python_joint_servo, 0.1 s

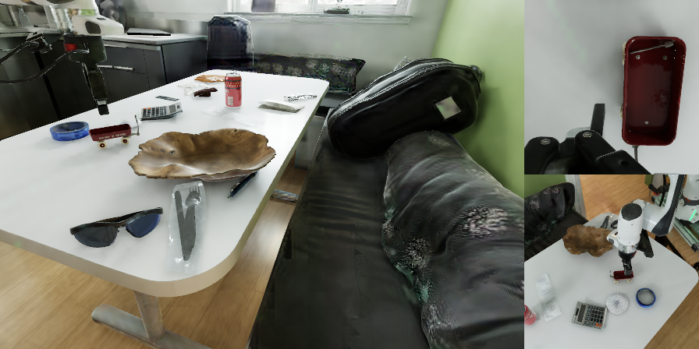R joints 4 26 20 -122 -15 148 50, 517 239 101, -1 1 -100, 28 96 1, 72. Camera 264 -505 322, 66 55 -51, 65 -76 3
arm.servo_j([0.078, 0.446, 0.344, -2.136, -0.268, 2.583, 0.879])
arm.gripper.move(0.072)

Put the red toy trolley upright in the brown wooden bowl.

arm.servo_j([0.091, 0.454, 0.330, -2.122, -0.285, 2.585, 0.901])
